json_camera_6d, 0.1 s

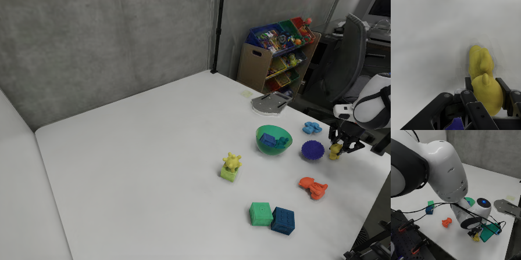R 606 87 816, -1 75 66, 34 62 -70, 34. Camera 639, 1 -75 -66
{"arm": {"position": [0.606, 0.087, 0.816], "rotation": [0.939, -0.216, 0.267, 0.343, 0.624, -0.702], "gripper": 0.034}}

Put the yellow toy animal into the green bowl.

{"arm": {"position": [0.606, 0.058, 0.792], "rotation": [0.942, -0.210, 0.261, 0.335, 0.625, -0.705], "gripper": 0.000}}
